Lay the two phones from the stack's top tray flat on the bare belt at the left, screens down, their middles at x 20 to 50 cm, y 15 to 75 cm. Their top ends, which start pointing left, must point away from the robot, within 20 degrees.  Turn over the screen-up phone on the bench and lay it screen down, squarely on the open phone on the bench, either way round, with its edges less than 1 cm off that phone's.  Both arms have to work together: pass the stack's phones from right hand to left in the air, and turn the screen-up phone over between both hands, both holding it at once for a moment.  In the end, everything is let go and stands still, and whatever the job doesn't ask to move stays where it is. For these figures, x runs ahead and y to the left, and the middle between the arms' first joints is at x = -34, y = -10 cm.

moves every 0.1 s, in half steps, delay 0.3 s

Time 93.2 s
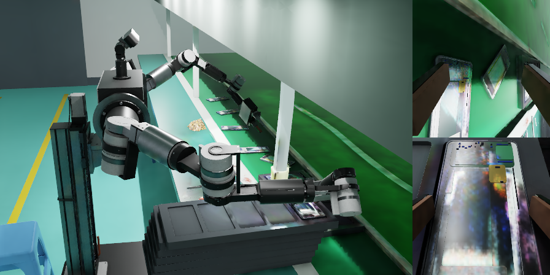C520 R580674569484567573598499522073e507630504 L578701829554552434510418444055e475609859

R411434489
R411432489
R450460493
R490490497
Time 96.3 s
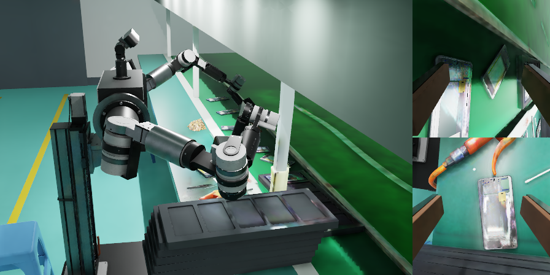C520 R519677624479592534596512525059e520634521 L578701829554552434510418444055e475609859

R544504561505536497500e518498531
R549502567506538497500e519498537
R552498576508540497500e520496541
R553494582512542498500e520494543
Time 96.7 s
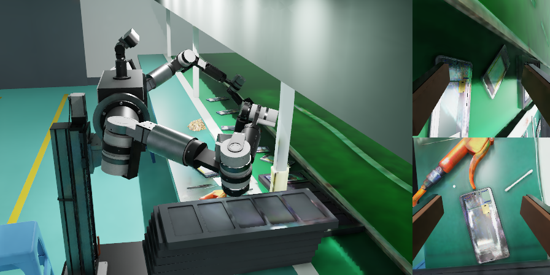C520 R527678635490591539600509503059e523633526 L578701829554552434510418444055e475609859

R555490586516544498500e520494545
R552488588518544499500e519494549
R550484590518542499500e519492551
R546478589522538501500e519490553
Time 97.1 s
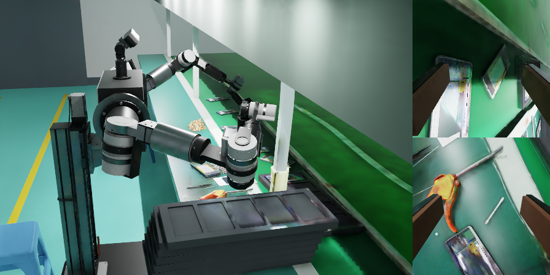C520 R539676653507587549595509470059e527632535 L578701829554552434510418444055e475609859

R538474588524534501500e515492549
R533474583524532501500e513492548
R527472581524528503500e512490546
R522472574524522503500e510492544
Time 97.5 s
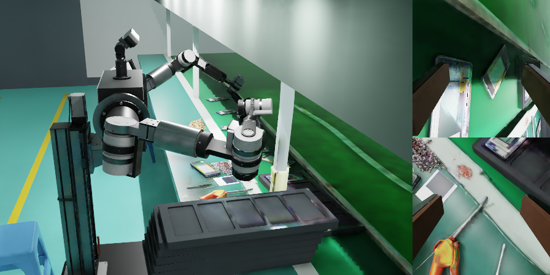C520 R549672672523578558582517445059e530631546 L578701829554552434510418444055e475609859

R515472565522518503500e507492537
R511476554520516505500e505492533
R508480546516512502500e504494527
R503486533510508501500e503496521
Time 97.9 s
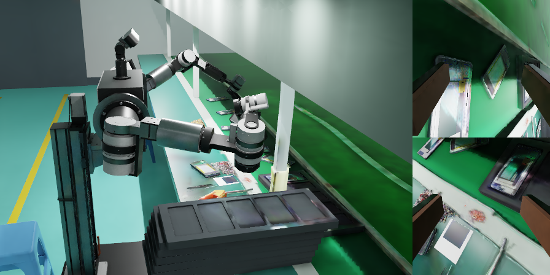C520 R554666688532568566570530435059e533629555 L578701829554552434510418444055e475609859

R501492518506504501500e502498512
R501496506e500500502
hold
hold
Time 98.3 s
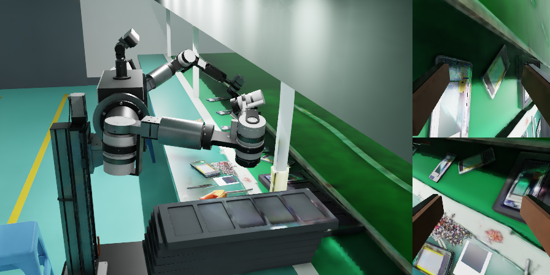C520 R555662695536562570565537434059e533628559 L578701829554552434510418444055e475609859

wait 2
L503500494498498500500e500500502
L507500479495494503500e498500502
L512500459491488509500e498498502
L517496438484484510500e496500501
L517492420482482512500e495500503
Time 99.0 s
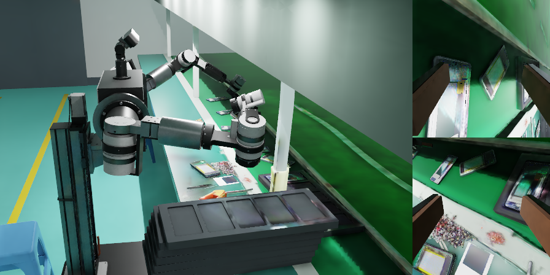C520 R555662695536562570565537434059e533628560 L579701827555552435512417445055e475609859

L513488405478480515500e494500503
L511478392475478517500e493500505
L504468385475478517500e491498507
L497456380473478516500e491498507
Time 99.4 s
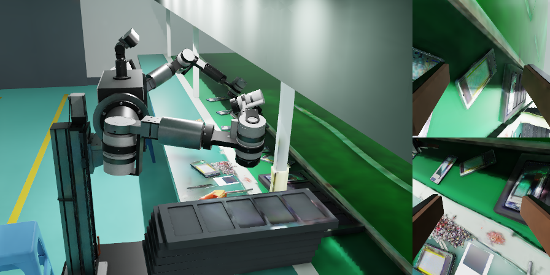C520 R555662695536562570565537434059e533628560 L583700810560548436528413460055e474609860

L489446379473478516500e491500507
L478436384474480514500e489500509
L471428393474480513500e489500509
L465426404474482511500e491500507
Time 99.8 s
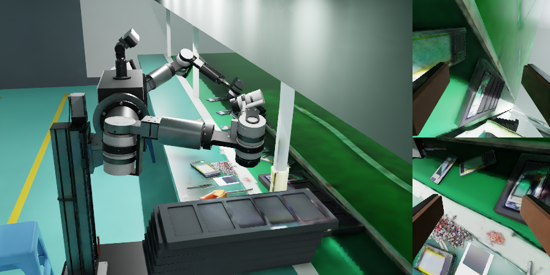C520 R555662695536562570565537434059e533628560 L583691785565545439545412484055e472609861

L459426416477484509500e491502507
L459430430479484507500e493502507
L461436444481488505500e493502505
L465446459486492502500e493500505
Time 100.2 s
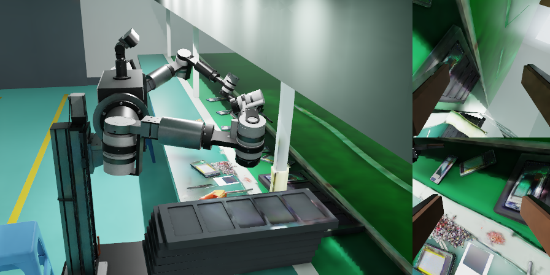C520 R555662695536562570565537434059e533628560 L576675764571539441553415507055e470609863

L474460472490492503500e495500503
L484476484494496501500e498502502
L493492493e500500502
hold
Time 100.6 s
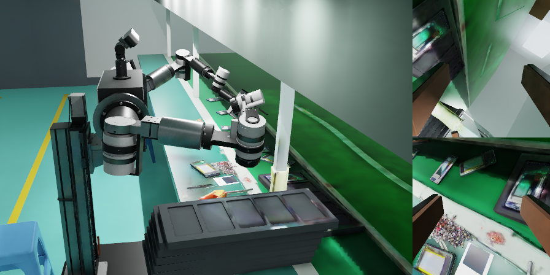C520 R555662695536562570565537434059e533628560 L569664755574534443554419521055e469609864

hold
hold
hold
L501502496e502502498
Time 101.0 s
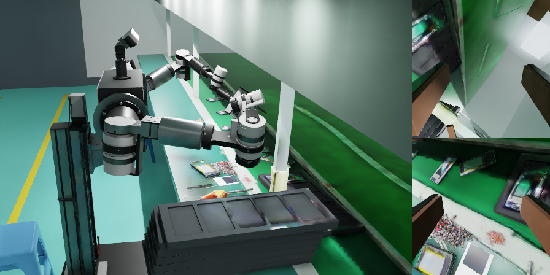C520 R555662695536562570565537434059e533628560 L568663754575534443554419522055e470609863

L502504486506500497500e512504490
L504506470513500492500e525508479
L504506454518500488500e537514467
L500506443522500487500e544518458
L495506433524500485500e549524450
L490504424525502483500e552532443
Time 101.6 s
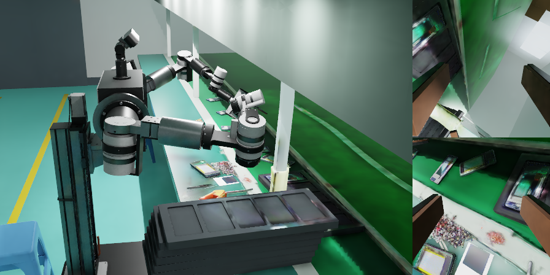C520 R555662695536562570565537434059e533628560 L569663749577535446549414515055e474611859

L485502421525502483500e553536437
L479498422524498485500e552542429
L471494421524498485500e551546424
L464494426522498487500e545548424
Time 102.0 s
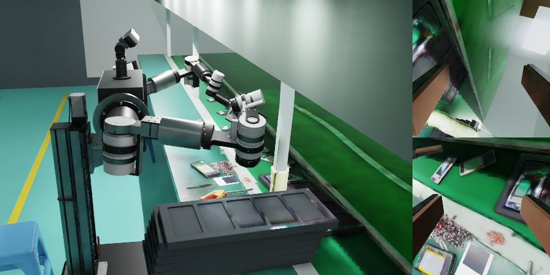C520 R555662695536562570565537434059e533628560 L568664734582534454538407498055e485618847

L461492434518498488500e539550427
L460490442517498492500e530548429
L460492452515496494500e526546433
L463492462511496495500e519540440
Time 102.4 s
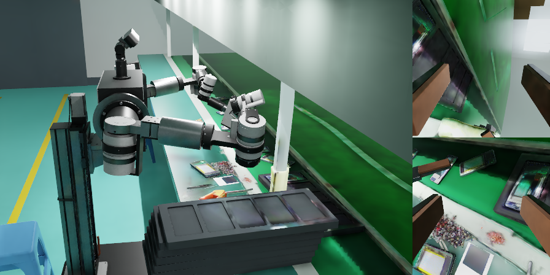C520 R555662695536562570565537434059e533628560 L561662720586533462528406483055e494627831

L468494471510498499500e513534453
L476496481508498499500e509526465
L486498488e505514480
L493500493e501504494
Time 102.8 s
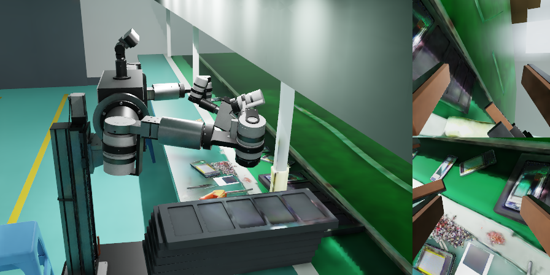C520 R555662695536562570565537434059e533628560 L554660712589534468526407474055e499635819

hold
hold
hold
hold
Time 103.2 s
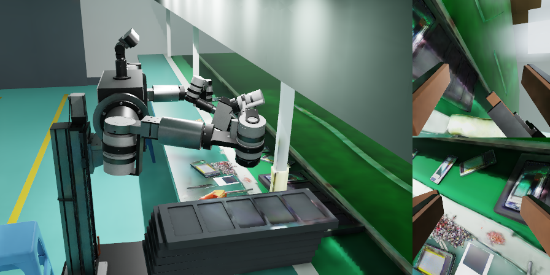C520 R555662695536562570565537434059e533628559 L552660710589534469526407473055e500638815

R502496502e500498498
R505486505503498492500e501492496
R510470512508496483500e499486492
R514456516513494478500e498478488
R511442522514490472500e498470486
R505430523515486466500e496464485
R494420525518482460500e495460481
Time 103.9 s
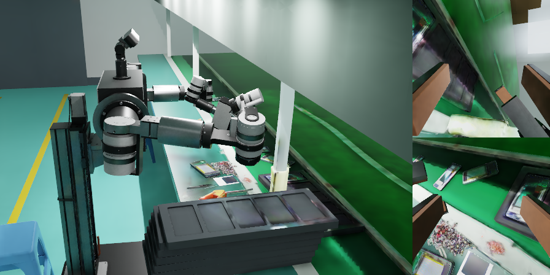C520 R557656698540553575571534438059e533625558 L552660710589534469526407473055e500638815

R479416523518476456500e493456479
R459416520519470454500e491452477
R439420518517466452500e489450476
R418430511513462451500e487448478
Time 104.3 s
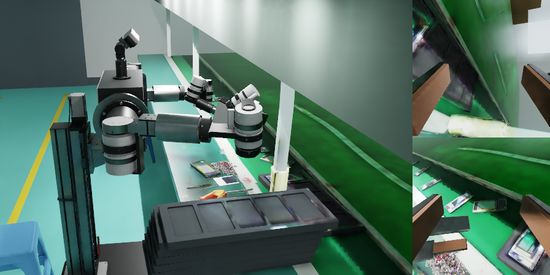C520 R556639704540530587587518453059e532616554 L552660710589534469526407473055e500638815

R399446502509458453500e483446475
R384464490504454454500e481446475
R376486479500452456500e480448473
R372508464498450457500e477450475
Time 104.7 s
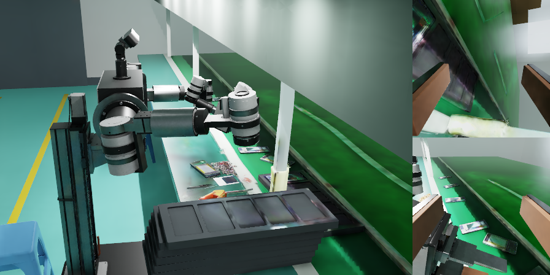C520 R538623707519508598597487482059e529606549 L552660710589534469526407473055e500638815

R374528450493450461500e477454475
R381544439487452462500e475454474
R393556428485454466500e475458476
R408564420482456471500e477462479
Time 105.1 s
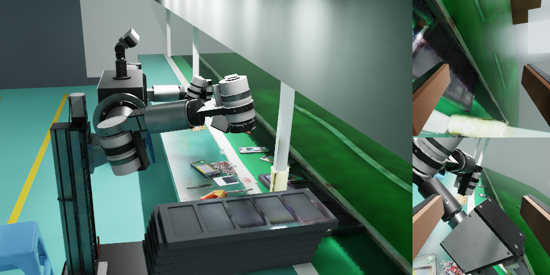C520 R509624699483509598588456519059e524595544 L552660710589534469526407473055e500638815

R423566416481462475500e476466481
R439562419483468477500e478470481
R454554427482472481500e482476485
R466544437486478486500e485480490
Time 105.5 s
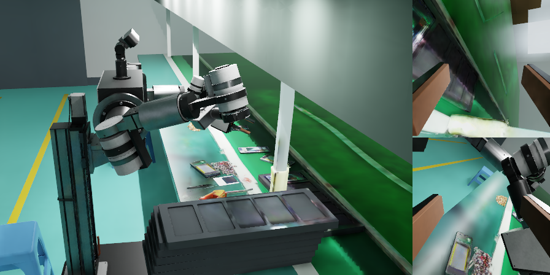C520 R488638682456528585564443552059e519587539 L552660710589534469526407473055e500638815

R478532453489484490500e489486492
R489518474493490495500e495492495
R497506492e498498498
hold
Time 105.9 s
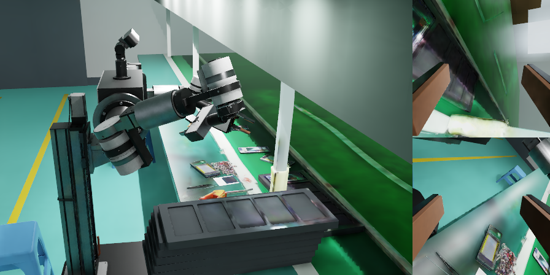C520 R480648668446542572547444568059e516583536 L552660710589534469526407473055e500638815

hold
hold
hold
R498506498500498498500e500500502
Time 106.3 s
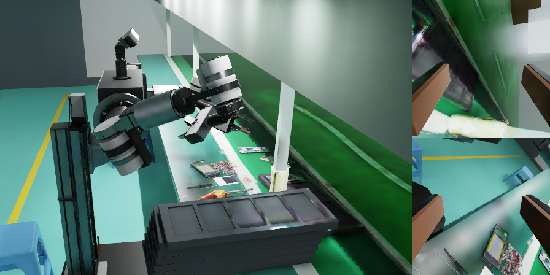C520 R479648667445544571545444570059e516582537 L552660710589534469526407473055e500638815

R491526491499488492500e507502511
R481552479496474483500e516508529
R476574466493460475500e522514542
R476594452492448471500e529518555
R483610437492438469500e531524565
R491622422490430468500e532530575
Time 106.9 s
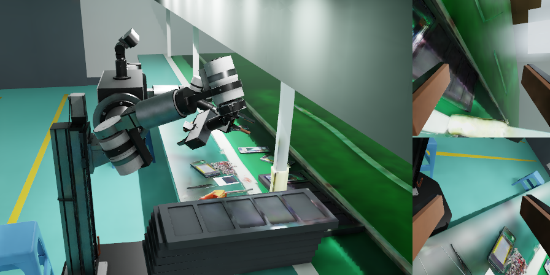C520 R476659662438553558524442578059e519584543 L552660710589534469526407473055e500638815

R505626410488422468500e533534583
R524624400486414470500e530540589
R545614395484410471500e525546592
R565600400481410475500e521550594
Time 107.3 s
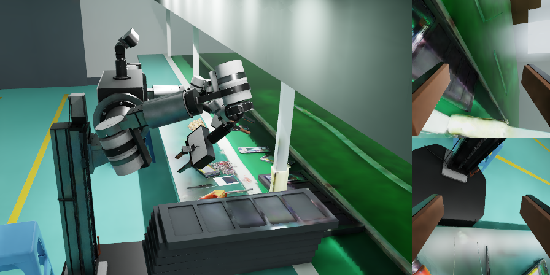C520 R474685645433572518465449579059e526590558 L552660710589534469526407473055e500638815

R583584413479410479500e515552597
R597564429476412481500e509554596
R602542448472416482500e503554591
R601524468472422484500e496552586
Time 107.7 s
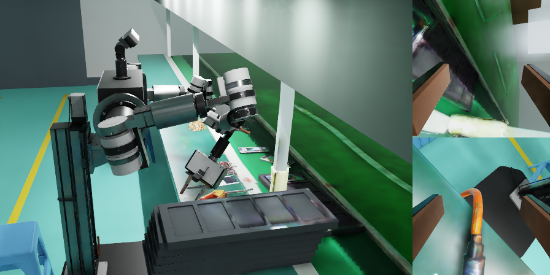C520 R489707623455582465413470540059e530600578 L552660710589534469526407473055e500638815

R596508489472432486500e493548578
R586496504473442488500e490544569
R569490514477452489500e488536559
R552486517479462491500e489530549
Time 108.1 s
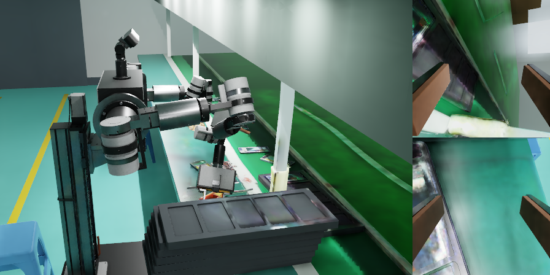C520 R512712614497574433402485488059e530611596 L552660710589534469526407473055e500638815

R536488517485474494500e491522535
R518492513493486495500e493512519
R505496505498494498500e497504508
hold
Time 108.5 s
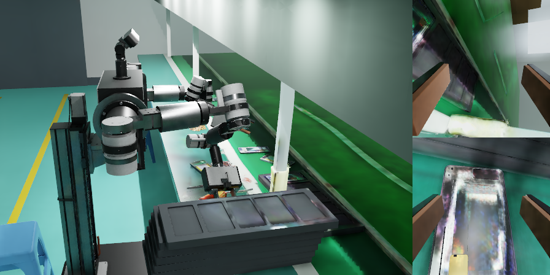C520 R524709617523562425408488462059e528617606 L552660710589534469526407473055e500638815

hold
hold
hold
R500506498500502502516
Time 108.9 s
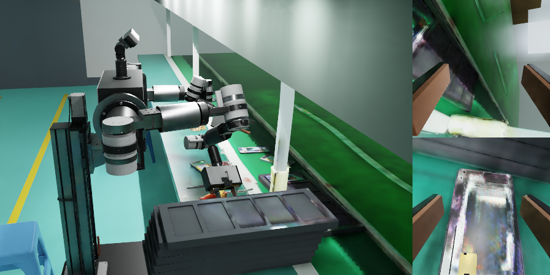C520 R525709618525561425409489460059e528618607 L552660710589534469526407473055e500638815

R501510496498504502516
R499510496498504500505
R498508498e508534483
R500506498e509538479
R498508498
